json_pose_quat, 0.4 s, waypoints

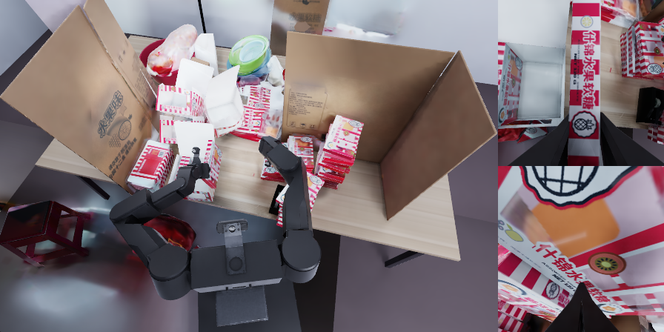R 615 -279 141, 10 -39 -92, 70 68 -21, 0. L 477 114 311, 52 -34 -79, -22 -94 25, 25. Camera -158 -43 1390, 50 -3 -86, -11 -99 -2
{"right": {"position": [0.615, -0.279, 0.141], "rotation": [0.120, 0.361, 0.910, -0.165], "gripper": 0.000}, "left": {"position": [0.477, 0.114, 0.311], "rotation": [0.156, 0.942, -0.071, 0.287], "gripper": 0.025}}

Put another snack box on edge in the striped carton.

{"right": {"position": [0.608, -0.268, 0.128], "rotation": [0.117, 0.360, 0.911, -0.165]}, "left": {"position": [0.483, 0.179, 0.302], "rotation": [0.084, 0.943, -0.088, 0.309], "gripper": 0.015}}
